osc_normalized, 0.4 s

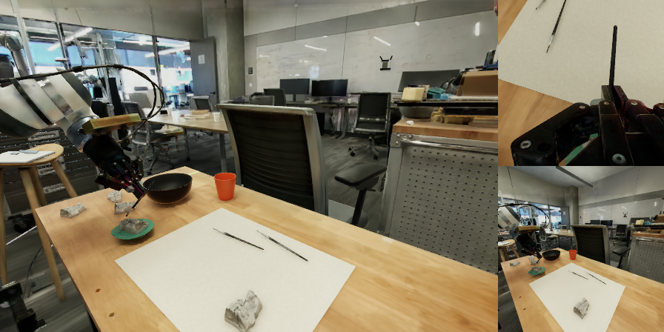R 474 120 137, 24 -66 -71, -94 -33 -1, 4. Camera 240 -468 387, 70 64 -31, 67 -74 -2

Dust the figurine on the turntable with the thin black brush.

[0.000, 0.005, -0.007, -0.010, 0.008, 0.004, 0.99]
